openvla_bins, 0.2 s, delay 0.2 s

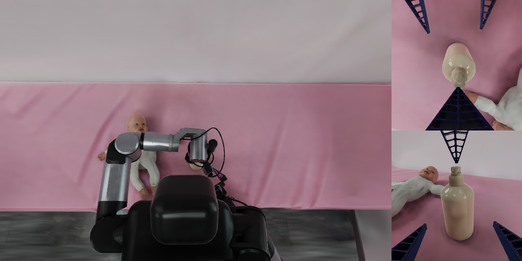R 51 236 1118, -53 -76 37, 85 -50 18, 102. L 5 138 1064, 0 33 94, -87 46 -17, 0. Camera 1236, 0 -34 -94

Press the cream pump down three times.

128 128 128 128 128 128 255 128 130 134 128 128 128 0
